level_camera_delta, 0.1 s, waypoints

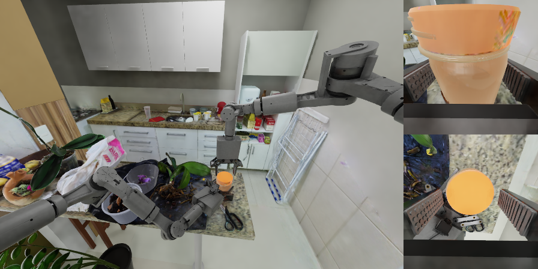R 117 474 496, 1 100 0, 100 -1 1, 77. L 122 547 500, 60 21 77, 79 0 -62, 77. Base. Camera 594, 0 47 88, 100 -1 0

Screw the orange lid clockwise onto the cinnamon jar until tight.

R500500500500499500503 L496500504501499500489
